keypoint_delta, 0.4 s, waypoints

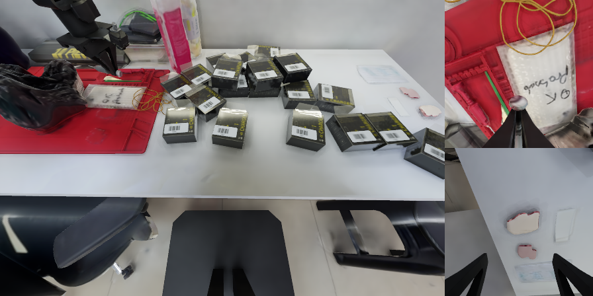R 580 217 277, 2 99 17, -99 -1 14, 71. L -305 236 380, -1 100 -1, -34 -1 -94, 6. Base. Camera 299, 0 87 49, 100 0 0

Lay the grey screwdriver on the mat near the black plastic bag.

R500500500504500499495500501 L503489455496501511502501495 B500500500
